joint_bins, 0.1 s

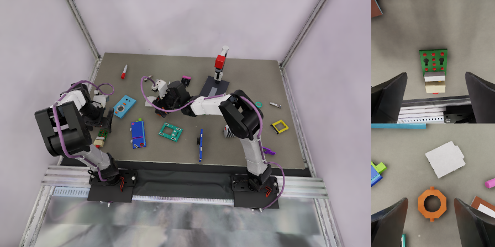R joints 48 122 78 12 -11 -9, 355 135 59, 40 75 -53, 89 -47 0, 67. L joints 25 87 52 -47 6 29, 218 408 46, 14 -4 -99, -8 -100 3, 88. Camera -192 -1 869, 49 1 -87, 4 -100 2

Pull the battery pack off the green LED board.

128 128 128 128 128 128 195 129 126 125 130 128 128 255
